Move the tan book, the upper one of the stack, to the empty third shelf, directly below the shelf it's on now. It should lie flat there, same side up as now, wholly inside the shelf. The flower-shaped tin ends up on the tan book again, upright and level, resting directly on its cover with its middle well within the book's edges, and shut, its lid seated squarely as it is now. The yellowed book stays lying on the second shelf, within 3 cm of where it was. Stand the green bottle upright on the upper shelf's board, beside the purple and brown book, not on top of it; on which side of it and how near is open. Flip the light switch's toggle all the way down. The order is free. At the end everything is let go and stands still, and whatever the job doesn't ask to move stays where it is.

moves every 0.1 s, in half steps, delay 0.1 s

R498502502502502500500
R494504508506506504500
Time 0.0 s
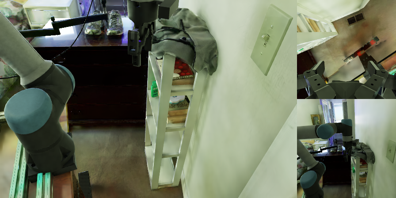C541 R495576386497600501467500406085

R487510515512512509500
R481514525519520515500
R476516535525528519500
R471516544531536526500
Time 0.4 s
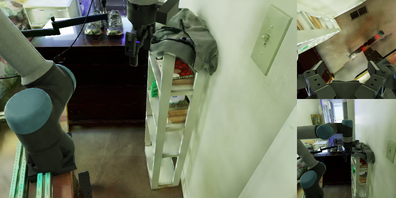C541 R493577389492599509459506409085

R471512552534542530500
R473504559540550534500
R476494563544556539500
R484484567548562543500
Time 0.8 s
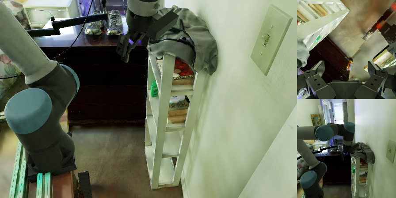C541 R488578399481592535435515426085

R496472568549566547500
R512458565551572553500
R531446556553576557500
R549438545555578559500
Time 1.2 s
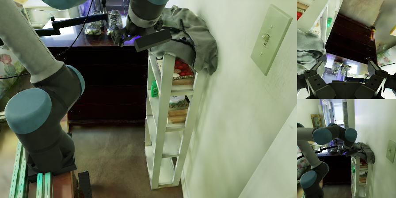C541 R489572411479569569407508464085

R568430530557580561500
R586428511556580563500
R601428490558582563500
R612434466560580564500
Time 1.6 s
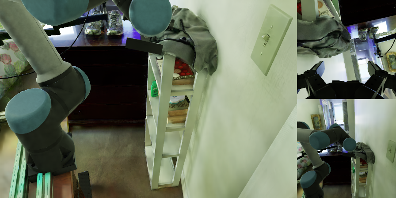C541 R502559415501535594404476510085

R618440441560580564500
R619450419561576562500
R614462400559576558500
R607476386559572554500
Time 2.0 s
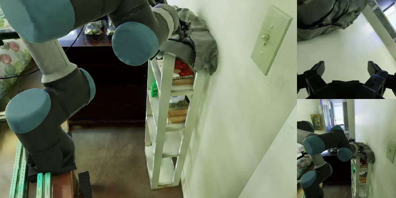C541 R523547405540507591433434535085

R596490373559568552500
R582502369555564547500
R568512370552560541500
R551518377546554535500
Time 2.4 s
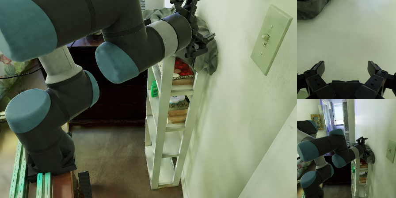C541 R539545382574497567472408526085

R539522386542548531500
R526524401535540526500
R517524419529532522500
R509520440521524513500
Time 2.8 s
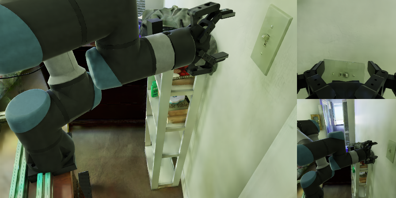C541 R546548363591498542495400507085

R506514462514516509500
R503508482506508504500
R500504494
hold
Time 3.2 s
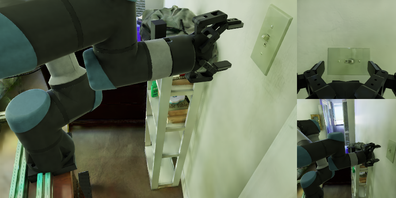C541 R547550357594500534500400500085

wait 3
R506504500500504504500
R512506501500510506500
R522506501497520512500
R526508504497526514500
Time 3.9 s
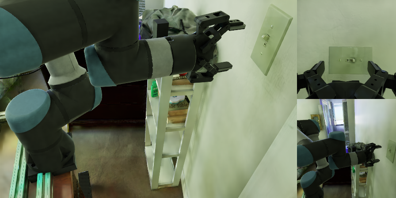C541 R548551356596503529503400500085

R532508504497530518500
R532508506497530518500
R532506506497526516500
R532506506497520512500
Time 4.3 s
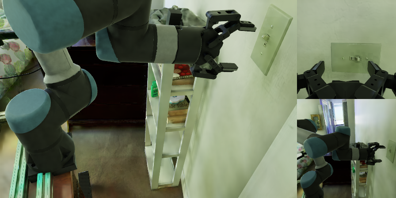C541 R554553356598513511513401500085

R532506504498512506500
R532506504
R522510503
R514516505
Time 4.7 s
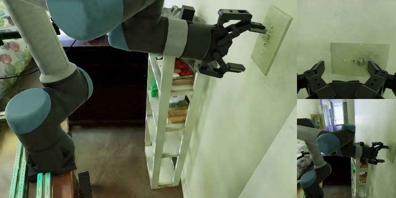C541 R559554357598517503517402501085

R504520504
R502522504
R498522504
R496522504
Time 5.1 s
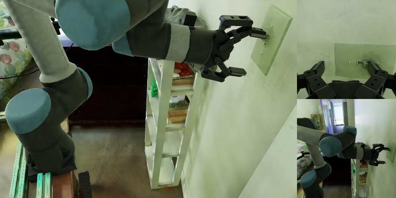C541 R560557357598517503517401501085

R488518503
R480512501
R484504501
R484498501500496500500
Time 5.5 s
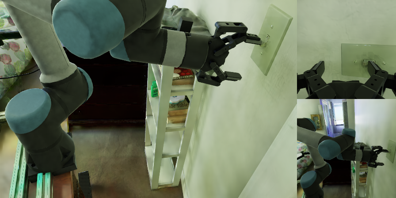C541 R558560357598518504517402501085

R486494501500494498500
R482492501500494498500
R484486501500486494500
R484476501501478490500
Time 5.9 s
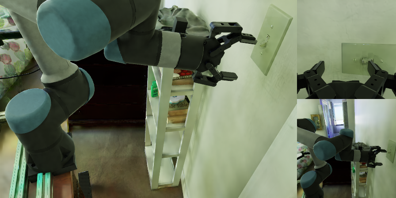C541 R555559357598517507517401501085

R484470501503470488500
R486468503503470488500
R490474501501474490500
R492478500501480490500
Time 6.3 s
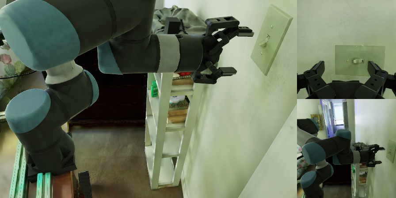C541 R553555357597510524510401501085

R496488500500490496500
R498494500
hold
hold
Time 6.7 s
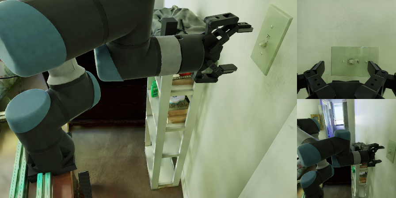C541 R552553357595507530507400502085

hold
R499500512502496500500
R500500540506490498500
R495502586512480499500
R486504633518470501500
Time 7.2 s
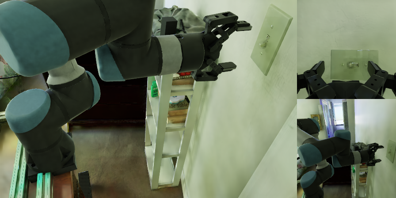C541 R552553361594506533507400500085

R472506675522460503500
R452508708526450506500
R426510732529442510500
R396510746533436514500
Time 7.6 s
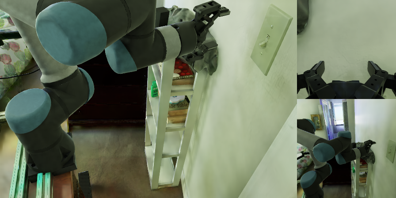C541 R546554392582502557510401488085

R365512753533432518500
R331512751531428522500
R302514737526424528500
R275516715522424531500
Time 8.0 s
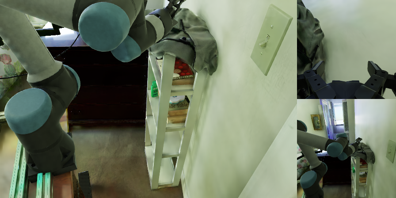C541 R522556437551495586530407477085

R257518686518424533500
R245518655514426533500
R245516621508428531500
R254516590504432528500
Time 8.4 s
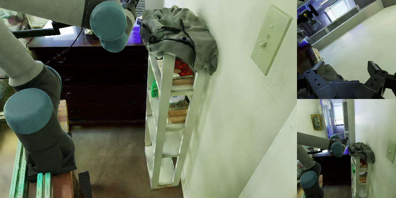C541 R479559469508491599556418488085

R272516561500438526500
R297516538499446524500
R333512520497458520500
R373510509497468514500
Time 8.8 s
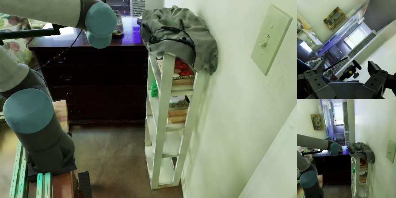C541 R440562480473489596569429511085

R422506501498480508500
R464502500498490504500
R488500499
hold
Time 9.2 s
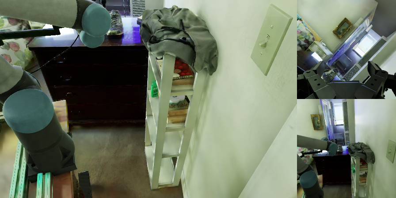C541 R427563481463489592571433520085

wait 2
R506506502500502500500
R531524510500508506500
R569552520499516512500
R605584524497524520500
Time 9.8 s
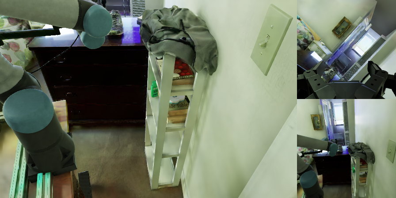C541 R430565482465488593573434519085

R633614522496532526500
R652640511496540532500
R661660495498546536500
R660674475498550538500
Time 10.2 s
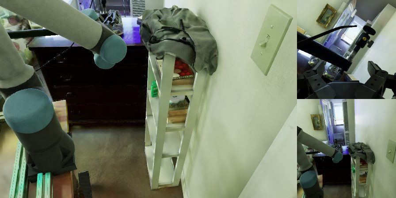C541 R453586486487486598585447504085

R649682453500552540500
R634682430500554540500
R613678410502556540500
R590666397502556538500
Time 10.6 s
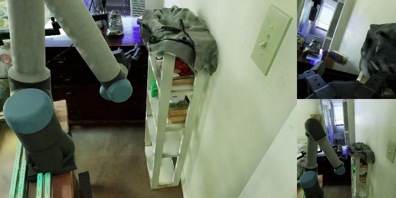C541 R479618477522487597591468475085

R567648390504554536500
R549628387504550532500
R532606390504546530500
R518586399504540526500
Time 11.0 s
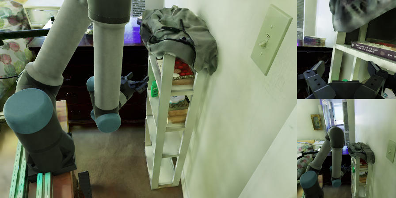C541 R491643458554493584583488445085

R509564416503534520500
R504546436503526514500
R502528460501516510500
R501514480502508506500
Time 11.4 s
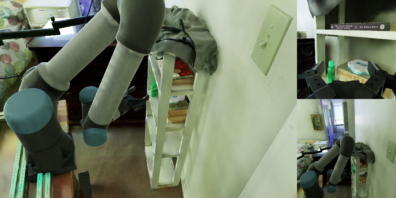C541 R492654444570499571571499430085

R500504492
R500502496
hold
hold
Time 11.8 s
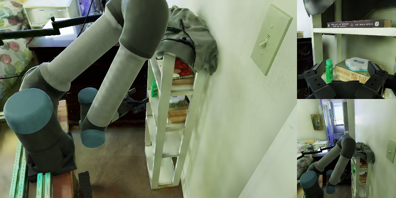C541 R492655442572500570570500428085

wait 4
R507510512500500498500
R527534548504498492500
R544558599509496486500
R542568643515494485500
R523558654517494487500
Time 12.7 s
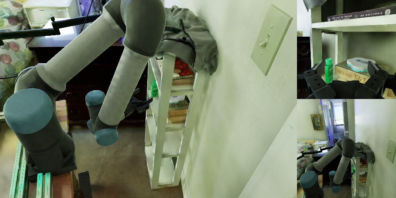C541 R498662453571494570570499429085

R503540618512496493500
R497518560506498496500
R495504518
R498500502
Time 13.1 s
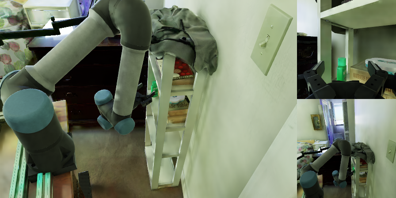C541 R500669471569486571572501430085

hold
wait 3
R502500506500500500493
R503502510500500500493
R509504521500502500481
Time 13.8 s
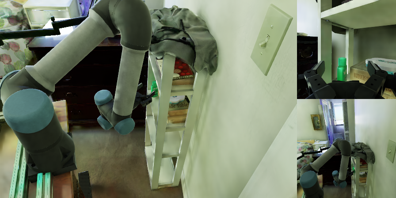C541 R500669471569486571572501430081

R513504525500502498487
R514504529502502498476
R512502529502502498487
R512502529502502498479
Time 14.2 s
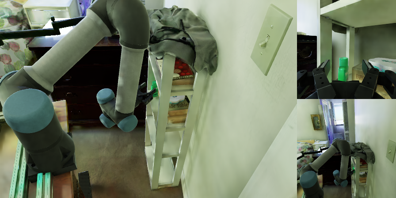C541 R502670475570485570571501430058

R512502527500500500490
R511500517500500500492
R511500515
R513496515
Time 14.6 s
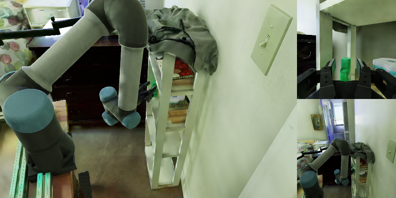C541 R504671479570485570571501429042

R513494515
R511492515500500498494
R511490513500500498494
R509492513500500498495
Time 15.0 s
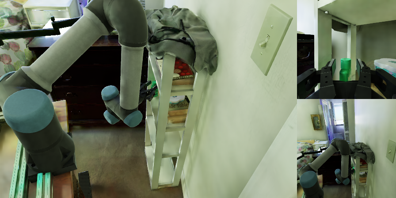C541 R506671481570485570571501429039

R508492506500500500471
R504492504500500498471
R504492502500500498466
R502492502502500498479
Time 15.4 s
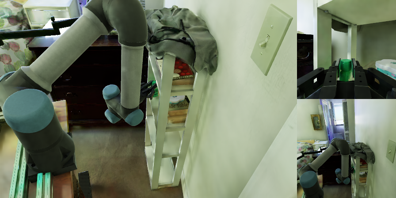C541 R507670482570485570571500429021

R502494502500500500478
R502494502500500500478
R502488502
R500482500
